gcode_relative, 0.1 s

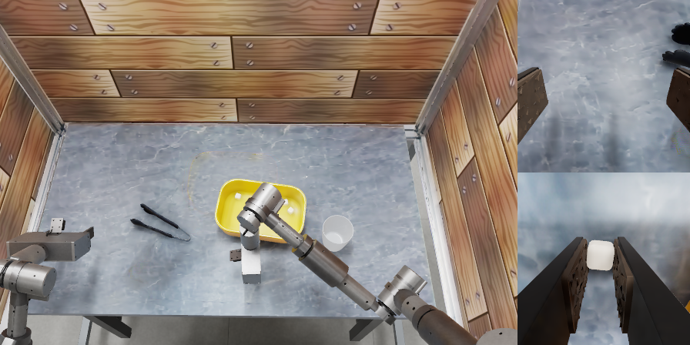R 331 -11 25, -1 0 -100, 100 4 -1, 15. L 373 437 146, 59 -1 -81, 0 -100 1, 78. Camera -34 -44 1188, 49 1 -87, 1 -100 -1

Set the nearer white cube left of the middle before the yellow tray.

T1 G91 G1 X-0.5 Y0.7 Z-2.0 A0.0 B0.0 C0.0 S11.0
